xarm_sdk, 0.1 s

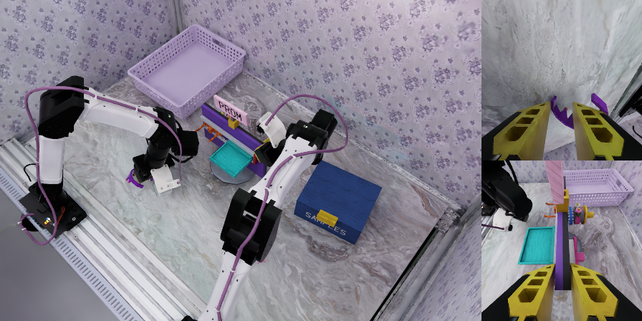R 443 -89 177, -1 78 -62, 100 0 -1, 18. L 229 161 25, -23 26 -94, -94 19 28, 28. Camera -68 -481 1057, 42 38 -82, 67 -74 -1
right.set_servo_cartesian([443.2, -89.4, 176.6, -179.1, -51.6, 89.3])
right.set_gripper_position(163)
left.set_servo_cartesian([228.6, 161.5, 25.4, 163.3, 11.8, -104.9])
left.set_gripper_position(256)

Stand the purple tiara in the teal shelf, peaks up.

right.set_servo_cartesian([443.2, -89.5, 176.4, -179.2, -51.6, 89.3])
right.set_gripper_position(162)
left.set_servo_cartesian([235.8, 159.2, 19.9, 164.6, 11.0, -105.2])
left.set_gripper_position(251)
